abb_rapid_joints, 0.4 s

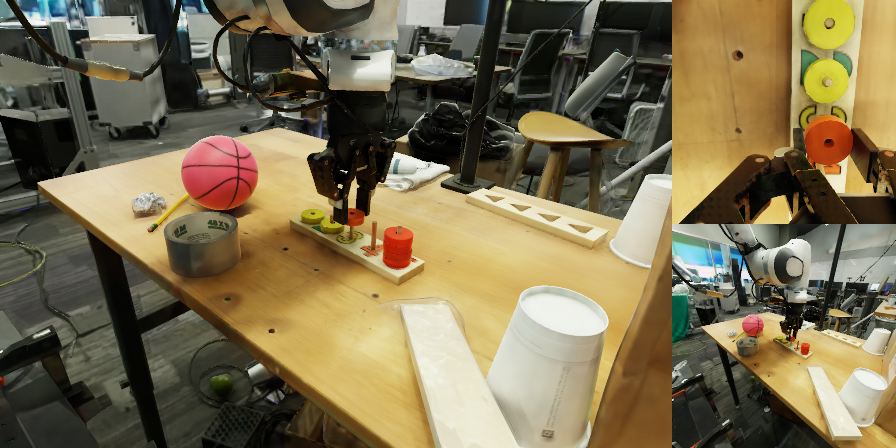R joints -5 15 2 -124 -1 140 90, 560 -27 56, -1 1 -100, 100 -5 -1, 35. Camera 148 -384 305, 65 61 -44, 69 -72 2
MoveAbsJ [-4.8,15.4,2.0,-124.5,-0.5,139.7,90.2], vmax, fine, tool0;
g_MoveTo 34.7;

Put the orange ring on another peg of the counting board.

MoveAbsJ [-4.7,15.8,1.9,-124.6,-0.7,140.4,90.4], vmax, fine, tool0;
g_MoveTo 0.0;
